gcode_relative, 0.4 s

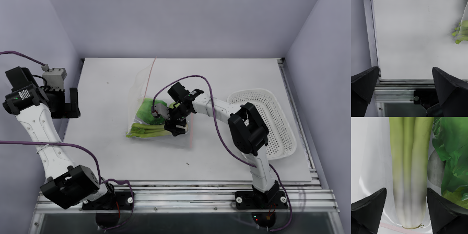R 311 47 45, -10 53 -84, 99 11 -5, 63. L 252 424 284, 57 0 -82, 0 -100 1, 84. Camera -165 38 972, 50 0 -87, 0 -100 0

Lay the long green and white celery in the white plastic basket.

T1 G91 G1 X0.0 Y0.2 Z-16.3 A0.2 B-0.1 C0.1 S62.4
